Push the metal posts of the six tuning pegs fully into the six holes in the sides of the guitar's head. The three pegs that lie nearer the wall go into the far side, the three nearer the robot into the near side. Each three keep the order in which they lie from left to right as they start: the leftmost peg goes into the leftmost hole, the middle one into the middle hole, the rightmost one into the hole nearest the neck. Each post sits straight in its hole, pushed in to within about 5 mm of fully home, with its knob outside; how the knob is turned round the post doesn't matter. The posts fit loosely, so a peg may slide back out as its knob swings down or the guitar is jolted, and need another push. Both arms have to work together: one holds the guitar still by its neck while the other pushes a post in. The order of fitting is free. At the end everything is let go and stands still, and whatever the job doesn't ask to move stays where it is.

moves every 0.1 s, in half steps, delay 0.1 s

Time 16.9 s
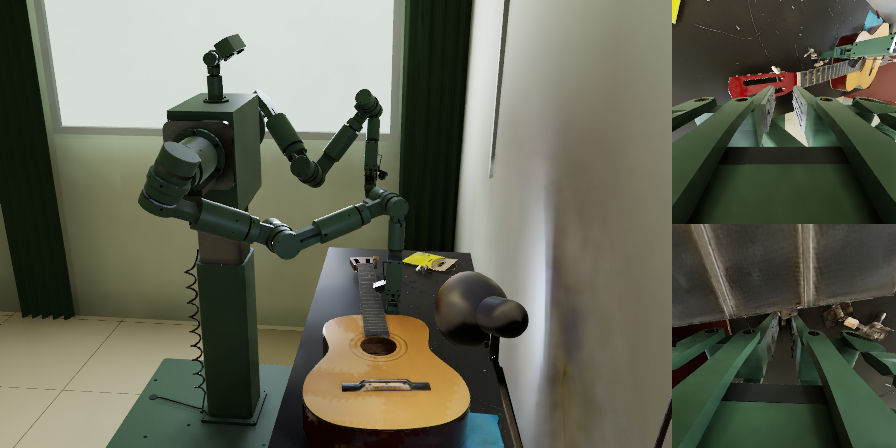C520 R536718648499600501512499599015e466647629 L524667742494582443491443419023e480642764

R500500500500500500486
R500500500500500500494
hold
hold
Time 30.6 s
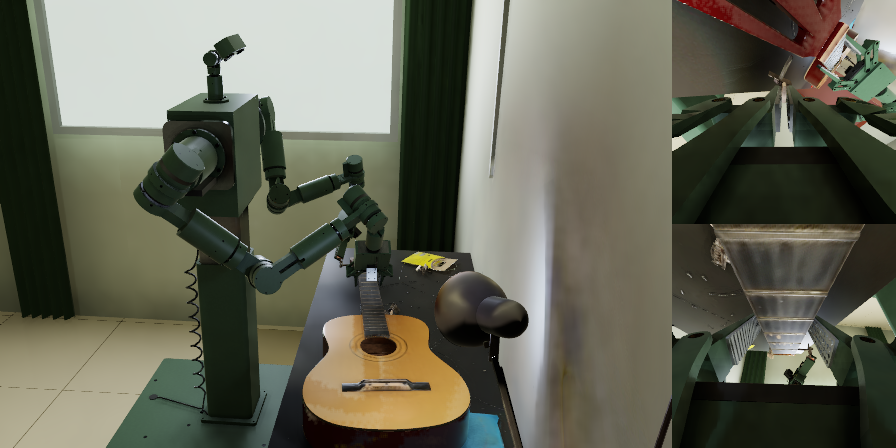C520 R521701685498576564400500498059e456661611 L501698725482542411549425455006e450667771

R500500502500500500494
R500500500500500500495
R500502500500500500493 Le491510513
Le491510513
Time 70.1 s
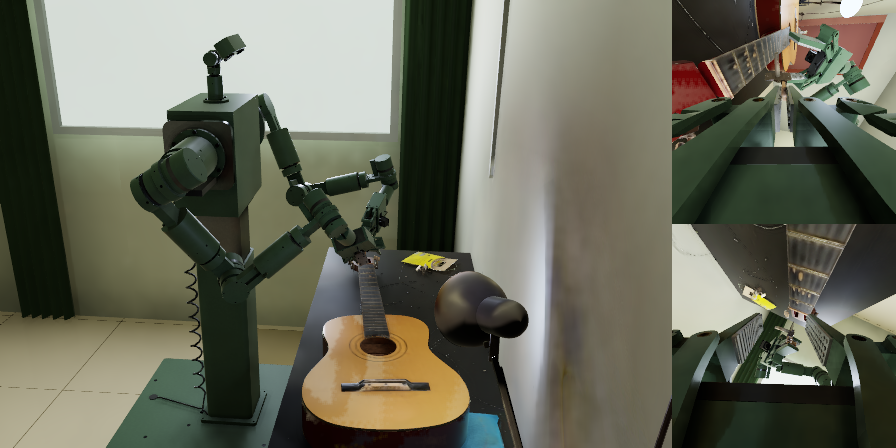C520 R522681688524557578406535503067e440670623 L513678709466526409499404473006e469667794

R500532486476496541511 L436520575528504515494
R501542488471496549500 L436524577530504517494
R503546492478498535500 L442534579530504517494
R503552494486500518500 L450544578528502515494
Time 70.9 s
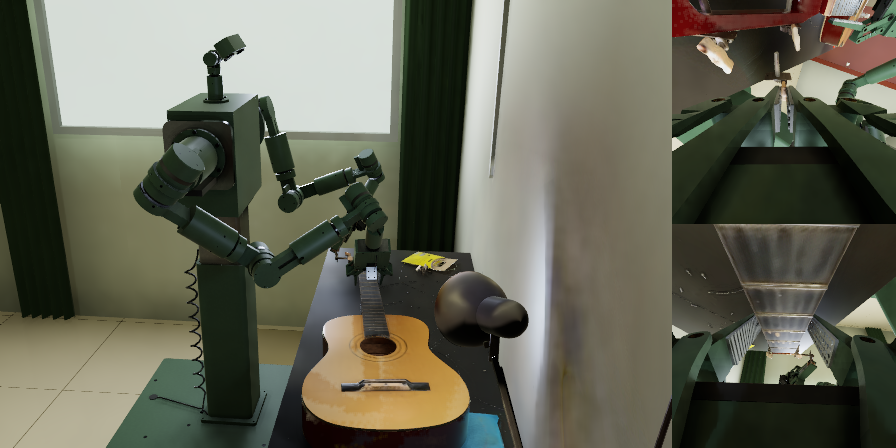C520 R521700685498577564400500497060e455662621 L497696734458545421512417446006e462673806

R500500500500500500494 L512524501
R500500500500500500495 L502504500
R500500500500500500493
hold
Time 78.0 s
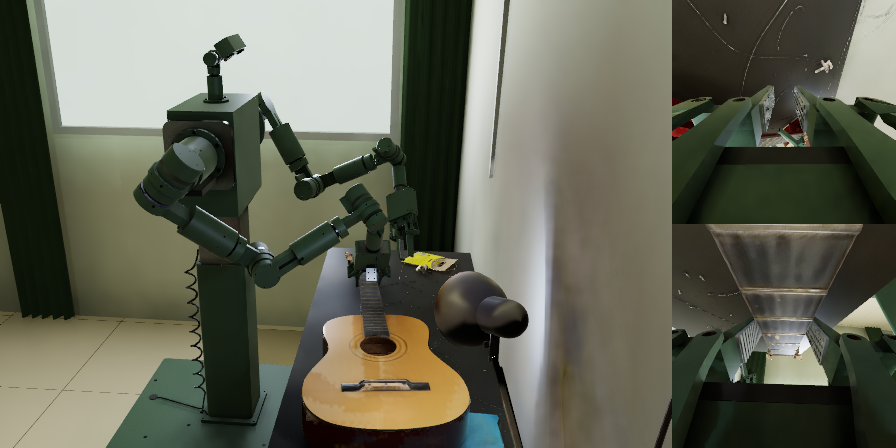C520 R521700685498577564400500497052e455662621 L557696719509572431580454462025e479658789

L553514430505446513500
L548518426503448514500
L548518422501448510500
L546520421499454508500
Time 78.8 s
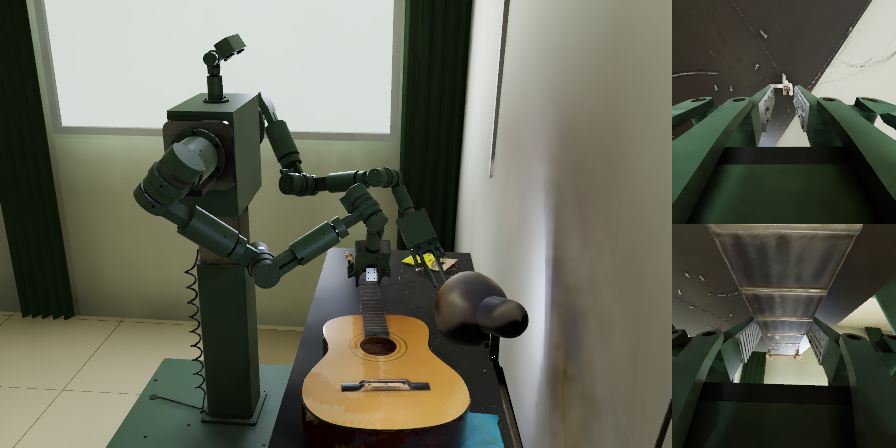C520 R521700685498577564400500497052e455662621 L577706690539576448592466518025e476651768

hold
hold
hold
L509512493500500504500
L518524484499498506500
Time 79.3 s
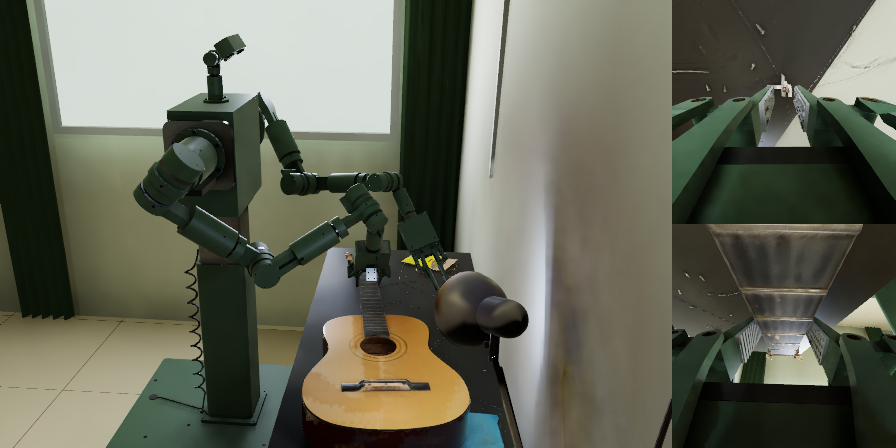C520 R521700685498577564400500497052e455662621 L578707689538577449592466518025e478649768

L518520484
L513520487e529474511
L511520489e527476511
L511520493
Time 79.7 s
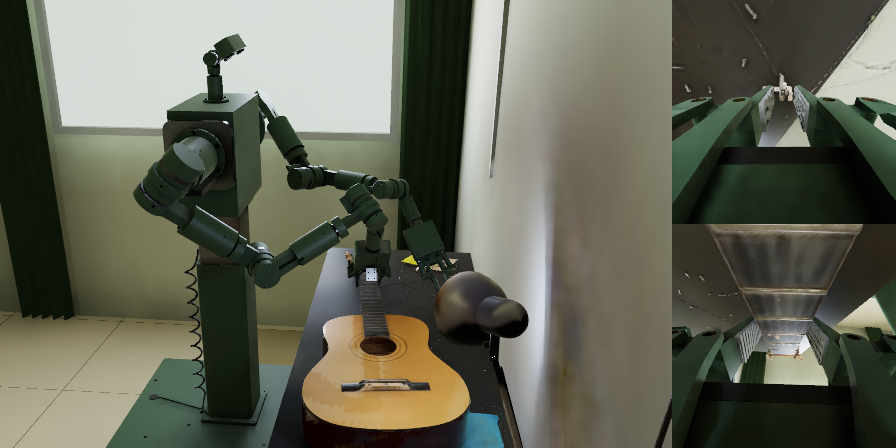C520 R521700685498577564400500497052e455662621 L581712685537577448593468519025e483644769

L505508493
hold
L500500500500500502474
L500500500500500502474
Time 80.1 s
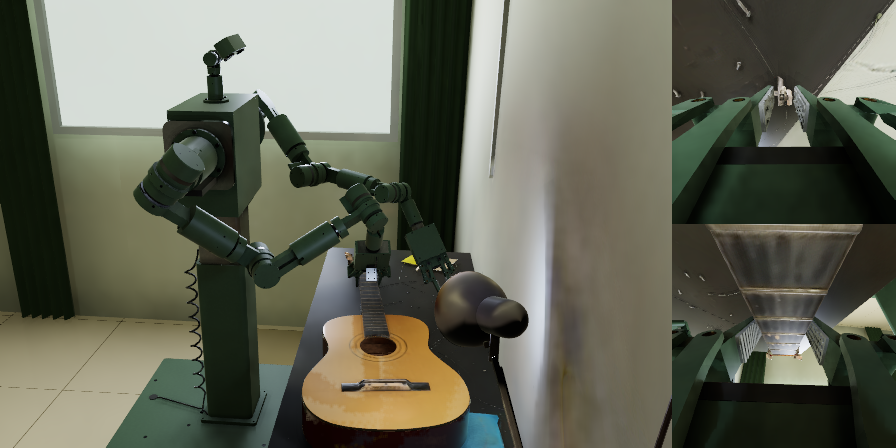C520 R521700685498577564400500497052e455662621 L582714685537578449593469519015e485641769

L500498500500500500485
L498502500500500500491
L500502500500500500491
L498500500500500502491
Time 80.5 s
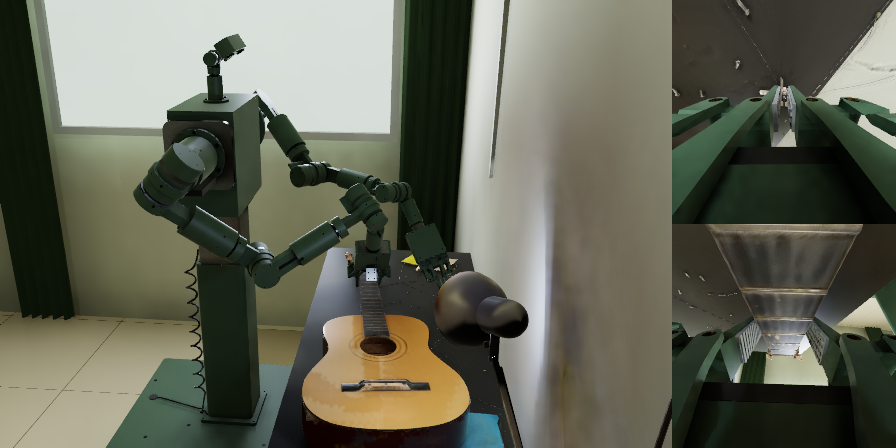C520 R521700685498577564400500497052e455662621 L582713685537577448593468519009e485641769

hold
hold
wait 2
L490482517
L480466534
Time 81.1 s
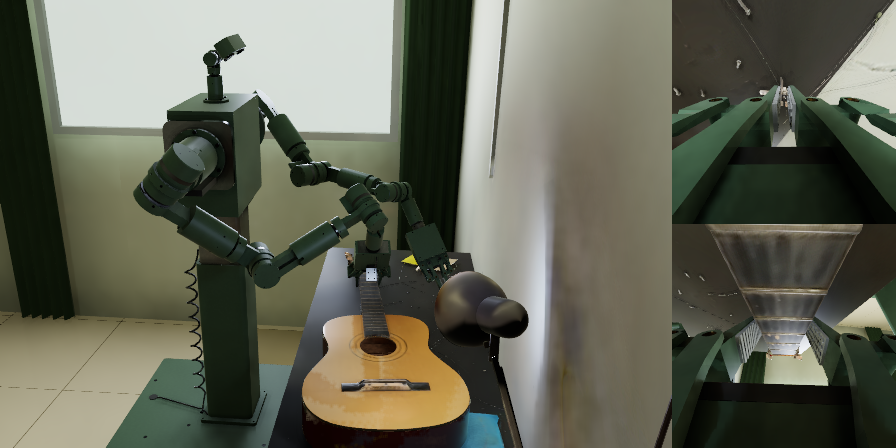C520 R521700685498577564400500497052e455662621 L581711686536578449593469519009e485643771

L470474556500522498492
L462484573502542498492
L469492582502548496492
L470494578498554496492e539494580
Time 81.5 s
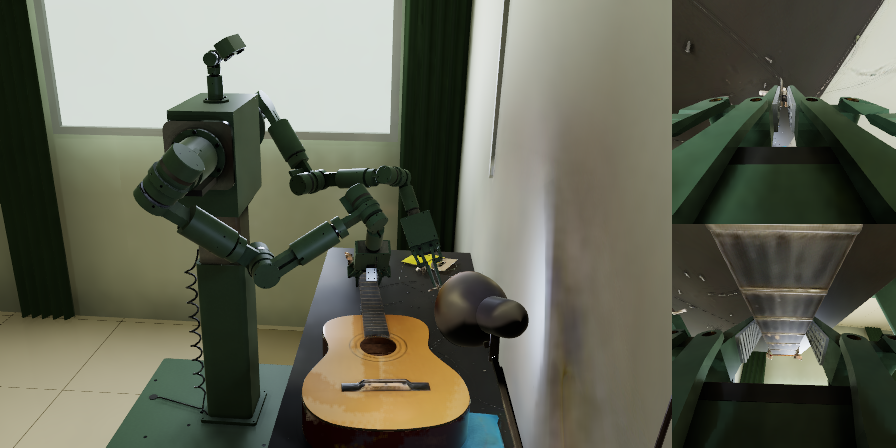C520 R521700685498577564400500497052e455662621 L573708698525578442595468498008e484650779

L470494580495554494492
L473492581495552492492
L474496577493544493492
L477494569491538493492
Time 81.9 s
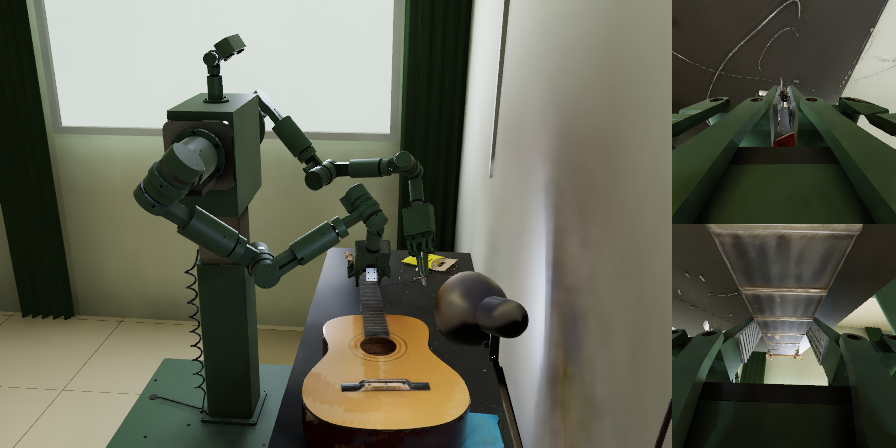C520 R521700685498577564400500497052e455662621 L565707717500574433583462458008e492646795

L487512544496522496492
L496522523498508498492
L497514510
hold
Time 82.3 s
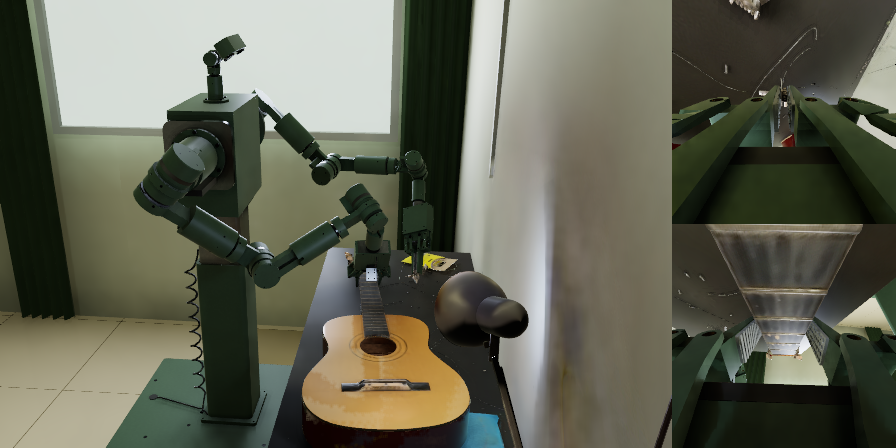C520 R521700685498577564400500497052e455662621 L562710724493573432577460450008e495643800

hold
hold
L502504498
L500510500
L500510500
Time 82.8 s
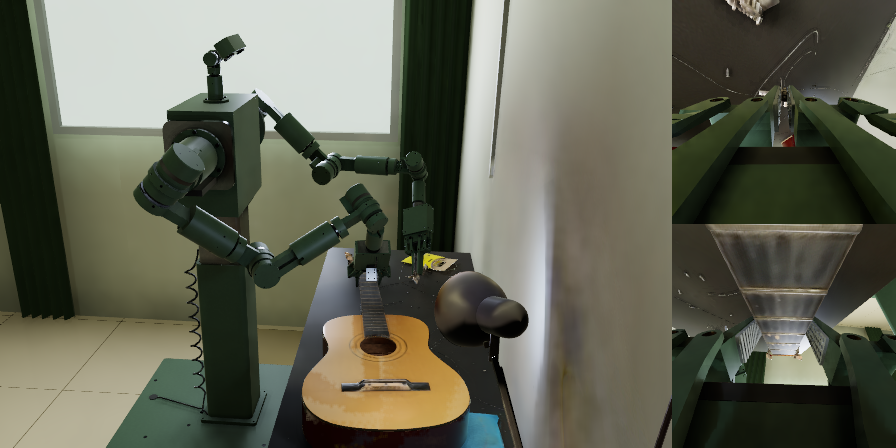C520 R521700685498577564400500497052e455662621 L562711724493573432577460450008e495642800

L500512500
L500506500
hold
L500500498500500500520
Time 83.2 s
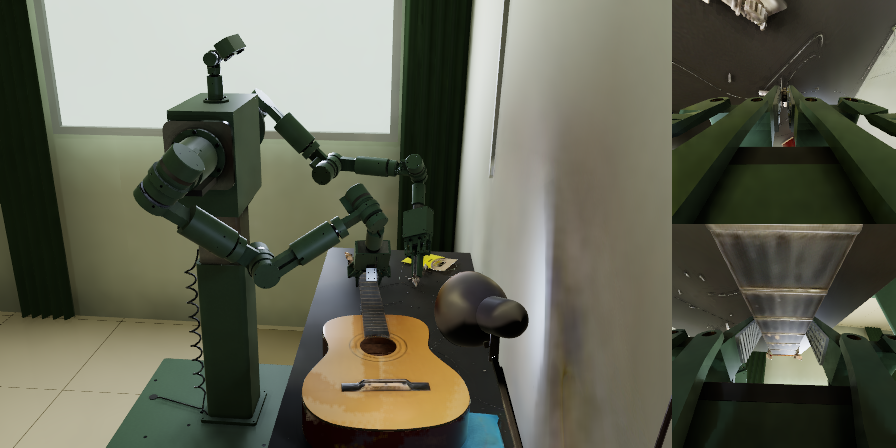C520 R521700685498577564400500497052e455662621 L562713724493573432577460450007e495642800

L500500498500500500520
L500498500500500500517
hold
hold
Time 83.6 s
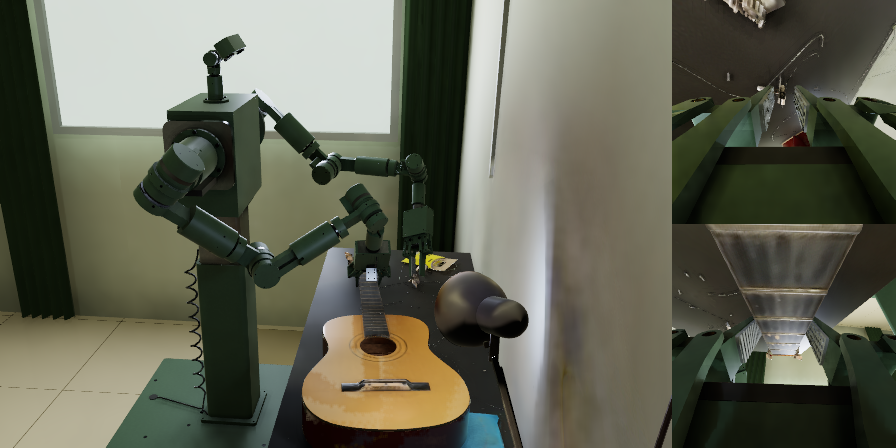C520 R521700685498577564400500497052e455662621 L562712724493573432577460450025e495643800

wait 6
L500480514
L499460526502498498500
L495460511517494486500
L489464493532490476500
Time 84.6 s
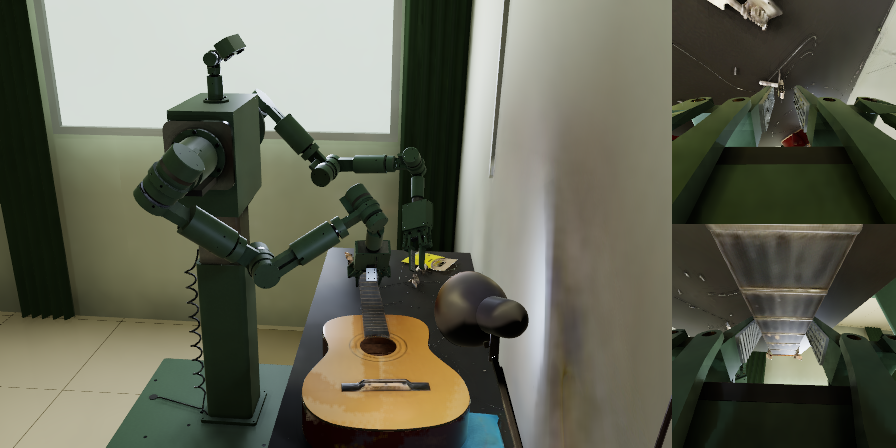C520 R521700685498577564400500497052e455662621 L562705727498577436576460449025e492647800

L480470480541488469500
L479472472547486465500
L478482468549486467500
L479490470551486466500
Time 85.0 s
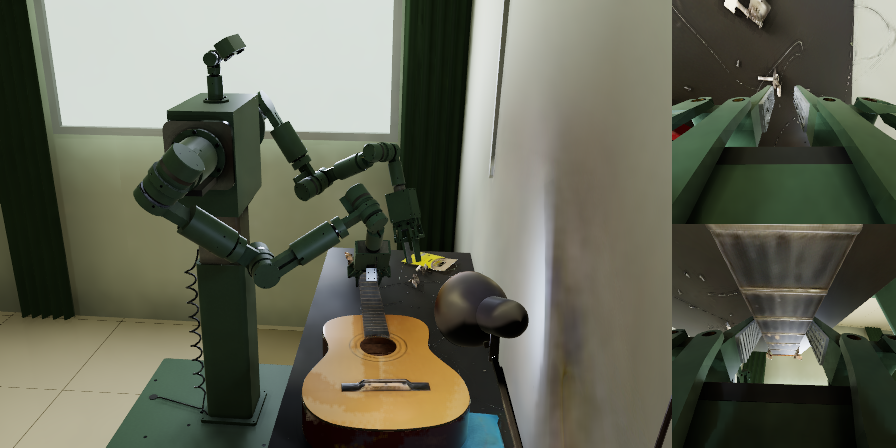C520 R521700685498577564400500497052e455662621 L558700723525592469572461443025e485654791

L478502468551486466500
L478514466551488468500
L478522468546490475500
L481526470540490478500e457474398
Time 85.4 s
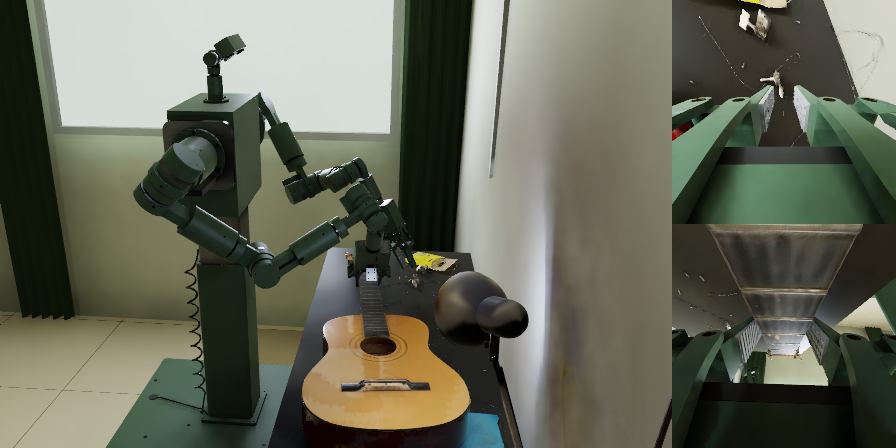C520 R521700685498577564400500497052e455662621 L554703717548587508570467436025e481651775

L494528483525494485500e458488430
L501534492510498497500
L504518500
hold
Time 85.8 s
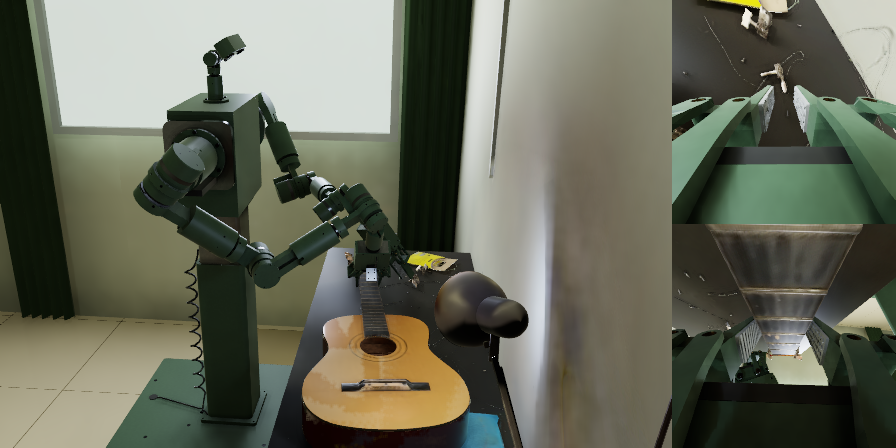C520 R521700685498577564400500497052e455662621 L554708715553582521570471435025e476649764

hold
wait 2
L511516505500500498500
L521530510499500494500
L519528510
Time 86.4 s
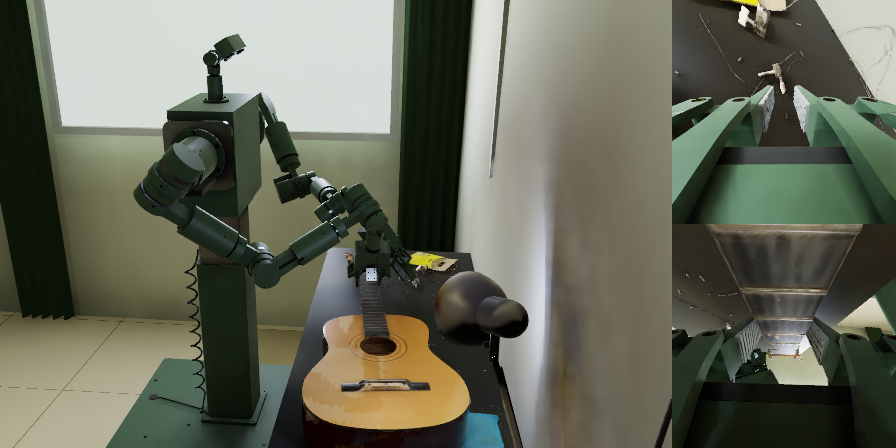C520 R521700685498577564400500497052e455662621 L556711715555581520569469435025e476649764

L513522509e487506495
L513518507e485506492
L509520505
L506510503
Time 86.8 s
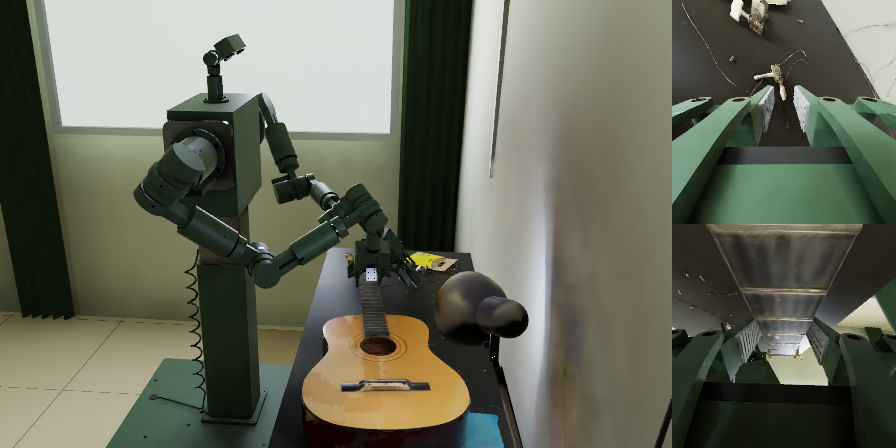C520 R521700685498577564400500497052e455662621 L559716717556581520569469435025e475650764

hold
L500502500500500500474
L498502500500500500474
L498500500500500500485
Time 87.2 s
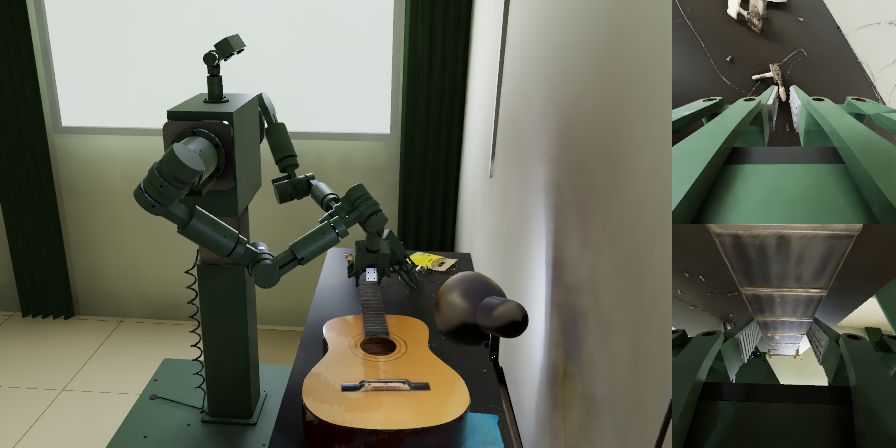C520 R521700685498577564400500497052e455662621 L559716717556581520569469435004e475650764

hold
hold
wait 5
L486480498
L473460495498500500495
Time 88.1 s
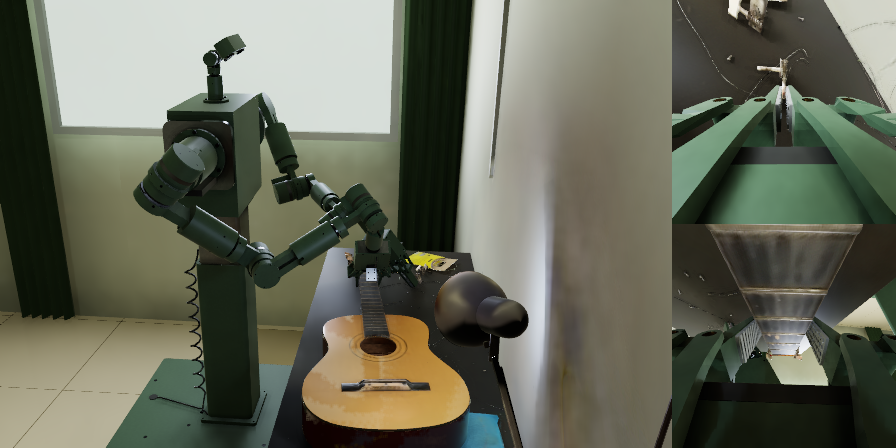C520 R521700685498577564400500497052e455662621 L558714717556580521569469435004e474653767

L476466501476498503495
L479476510456498505495
L480484522445496508495
L482486524435496513495e442574579
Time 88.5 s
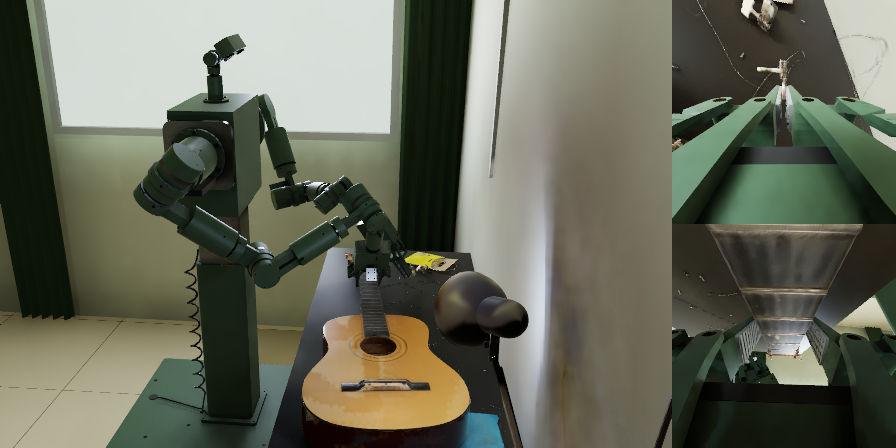C520 R521700685498577564400500497052e455662621 L553707718553585496572453448004e469662777

L485490528433496517495e439558565
L484490524434494521495
L486488522437496527495
L486486522439498531495
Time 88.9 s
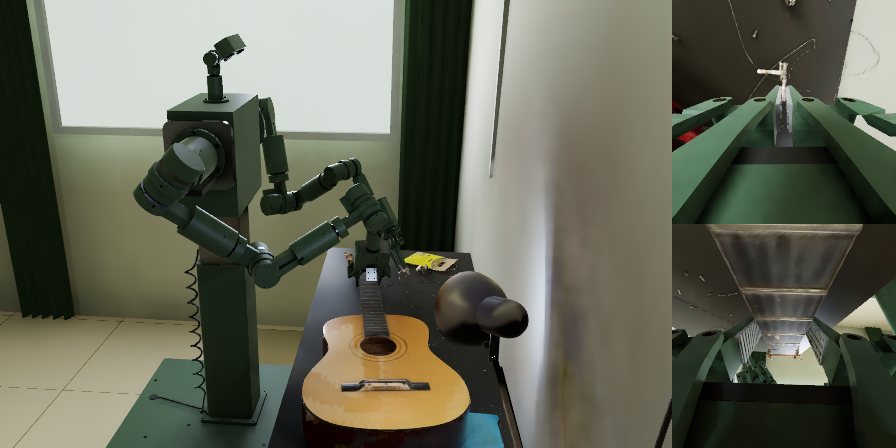C520 R521700685498577564400500497052e455662621 L550704722539579453582447477005e459673791

L488482521441498532495
L488484521442500536495
L490482523444502540495
L493480525446504542495
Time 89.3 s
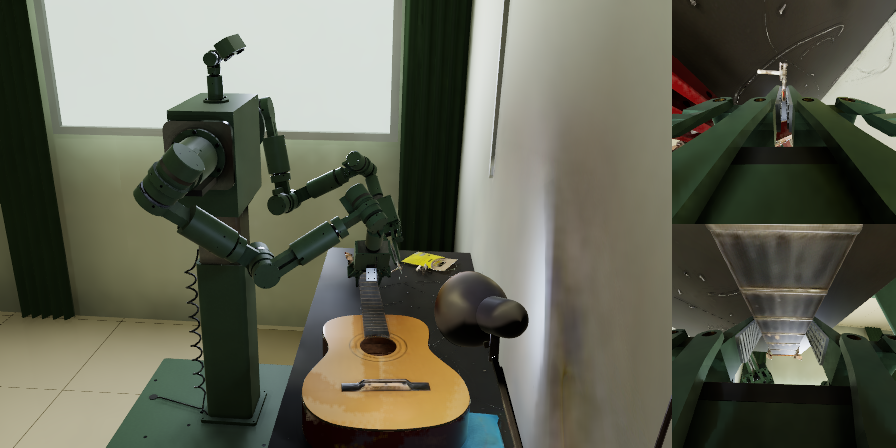C520 R521700685498577564400500497052e455662621 L546701725520561424593464496005e459673799

L491478525448508544495
L489476527451512546495
L491480525460512538495
L492484521469512531495
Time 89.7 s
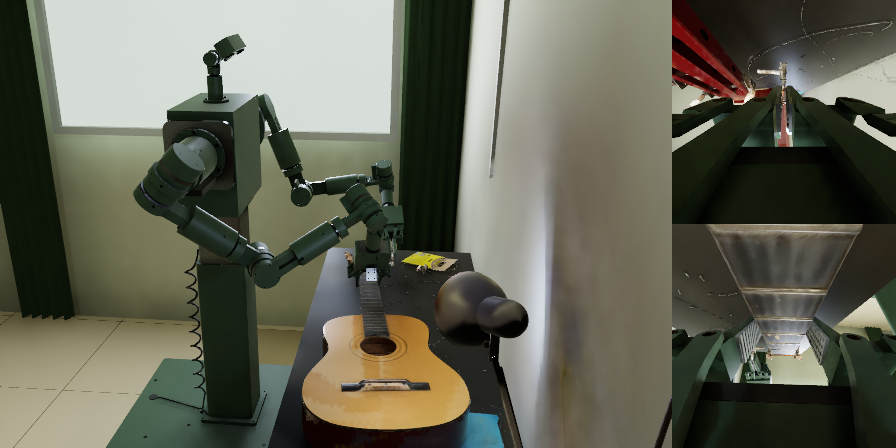C520 R521700685498577564400500497052e455662621 L542696731495527404600500495004e472667808

L487504513482508518495
L487522507495502507495
L490516503
hold
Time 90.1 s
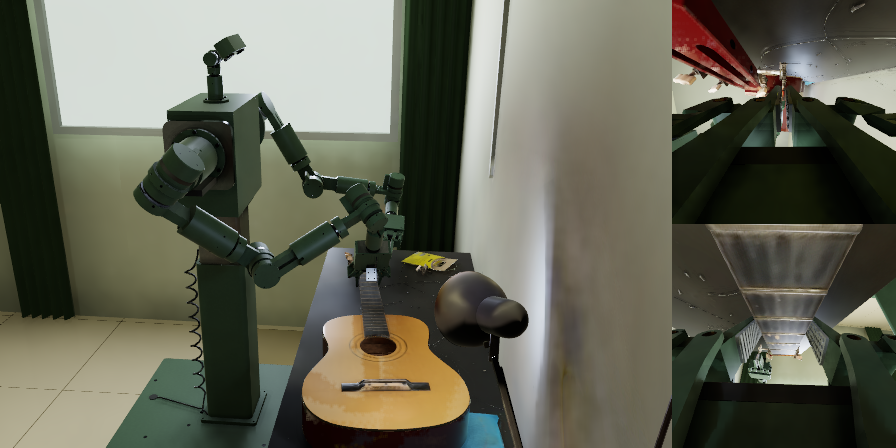C520 R521700685498577564400500497052e455662621 L540699733489518402599509491004e478662811

hold
hold
L496502498499502492495
L492502499500506484495
L494502499501504492495
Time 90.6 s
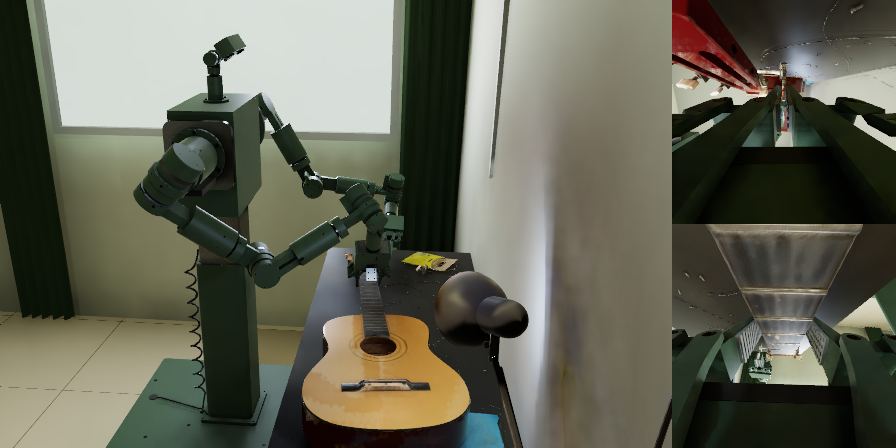C520 R521700685498577564400500497052e455662621 L539699733488519402599503489004e478662811

hold
hold
hold
L498500498
L496500498498500502495
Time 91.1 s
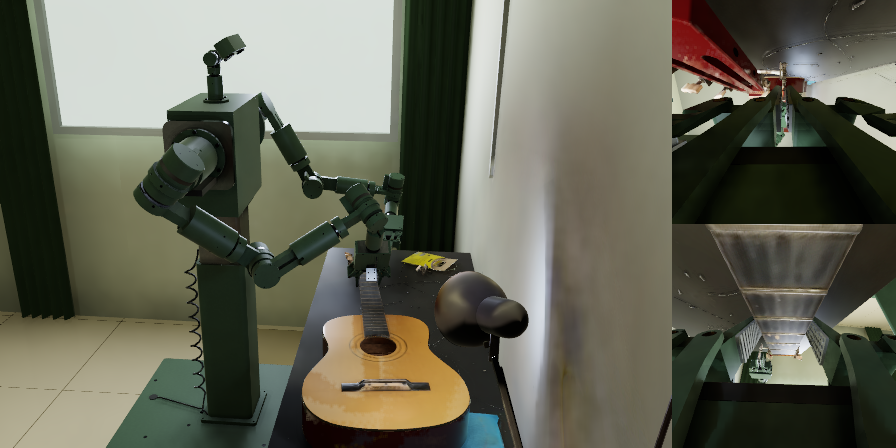C520 R521700685498577564400500497052e455662621 L539699733488519403599502488004e478662811

L492500499
L492500499
L490500499
L490500501
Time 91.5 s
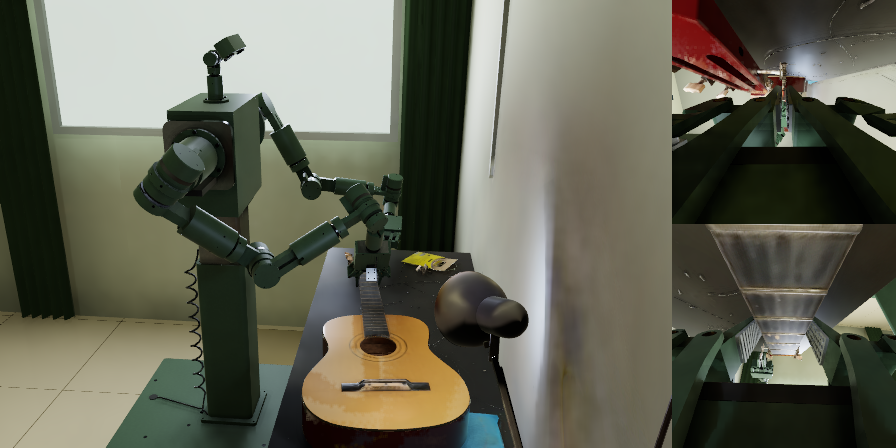C520 R521700685498577564400500497052e455662621 L537699733488518402599503488004e476663811

L494502501
hold
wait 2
L490500499502500502495
L480500500
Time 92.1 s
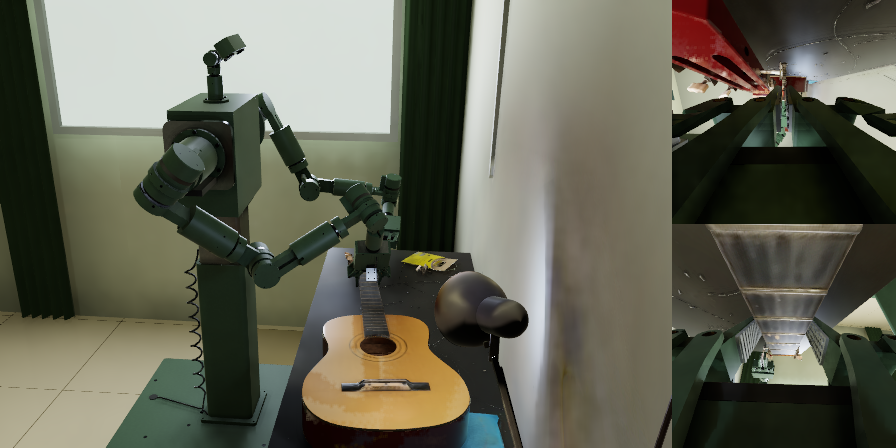C520 R521700685498577564400500497052e455662621 L536699733488518402599504488005e475664811

L480502500
L484502500
L484500500
L484500500
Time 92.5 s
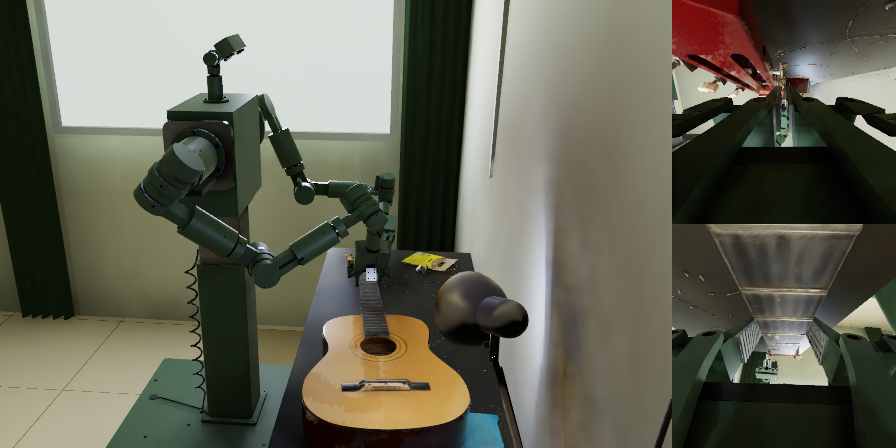C520 R521700685498577564400500497052e455662621 L531699733488519403599504488005e470668810

L492502499
hold
hold
hold
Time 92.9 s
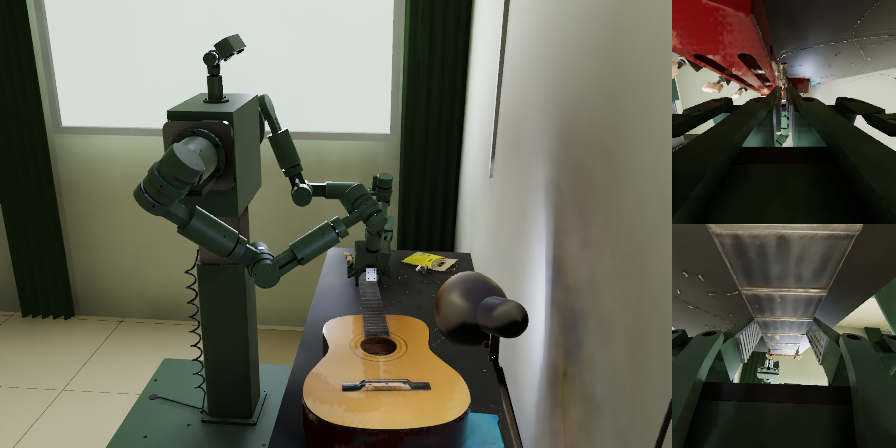C520 R521700685498577564400500497052e455662621 L530699733488519403599504489005e468669809

hold
L500500500500500500524
L500500500500500500524
L500500500500500500520
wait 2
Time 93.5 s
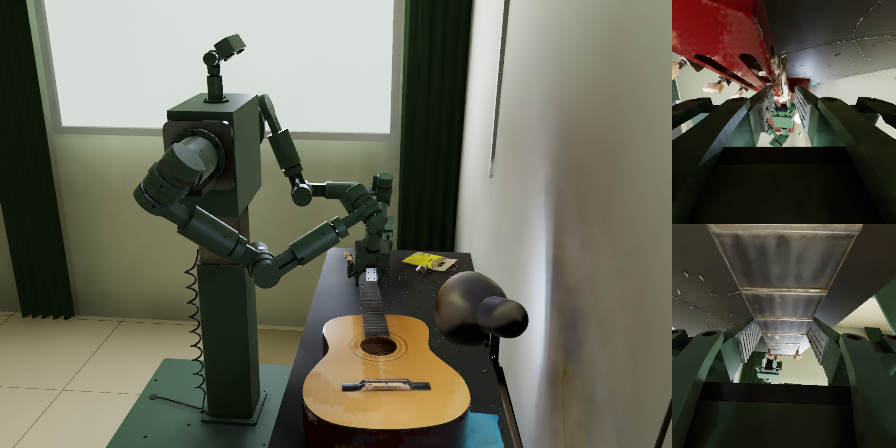C520 R521700685498577564400500497052e455662621 L530699733488519403599504489027e469669810

hold
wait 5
L503494526
L506488554
L513488563502500498496
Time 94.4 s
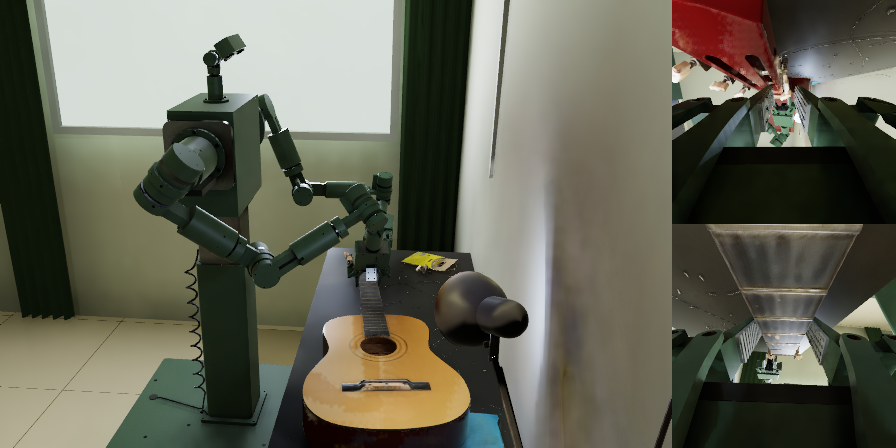C520 R521700685498577564400500497052e455662621 L531698738488519403599504488027e470668812

L517490565
L527496545505506471500
L537502526508510447500
L540506516511516432500
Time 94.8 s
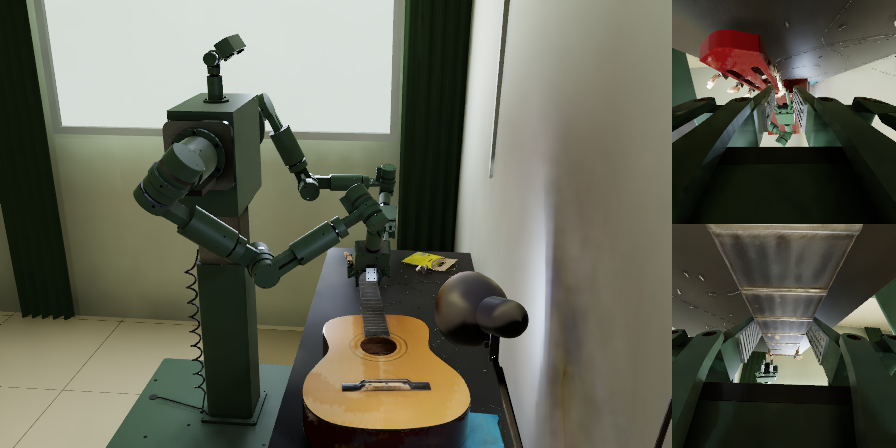C520 R521700685498577564400500497052e455662621 L536697748488525404597483484023e475664818

L541508510514522424500
L541508508514526424500
L539508508514528422500
L537506508514532424500
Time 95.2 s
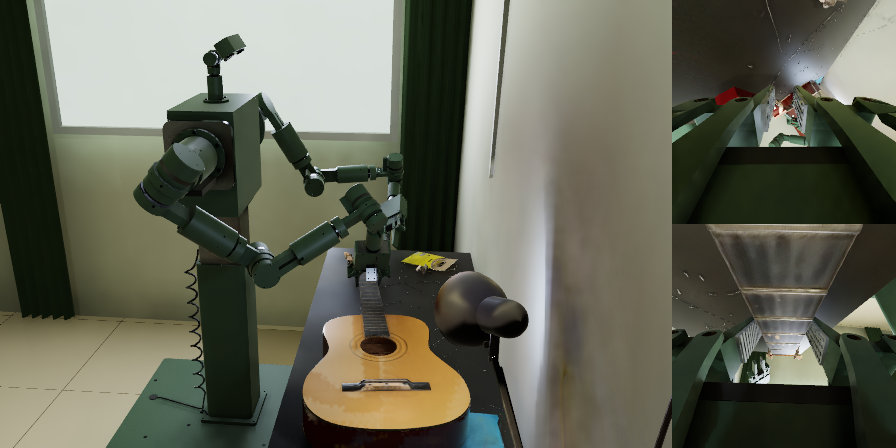C520 R521700685498577564400500497052e455662621 L545699750491542410566434463023e480659820

L535506508516536426500
L537506508516538428500
L537508508517542430500
L537506508517546432500
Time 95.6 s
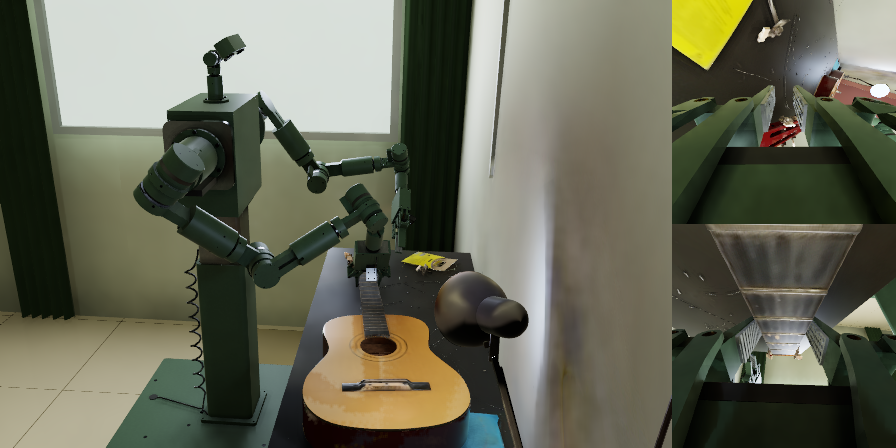C520 R521700685498577564400500497052e455662621 L553701752493558419506419442023e485654822

L537506508517546434500
L541506508517548438500
L541508510520552440500
L539506508517546450500
